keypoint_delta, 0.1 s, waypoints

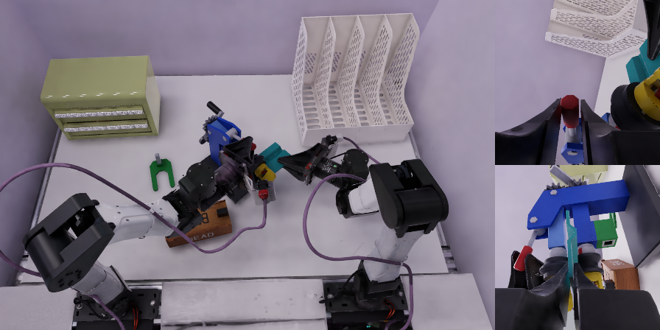R 114 820 499, -83 8 55, 2 99 -13, 4. L 25 727 484, 73 -1 68, 23 94 -24, 21. Camera 952, 2 86 51, 100 -2 0

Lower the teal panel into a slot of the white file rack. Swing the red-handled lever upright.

R501501499500508500500499501 L500501500498490503502508498
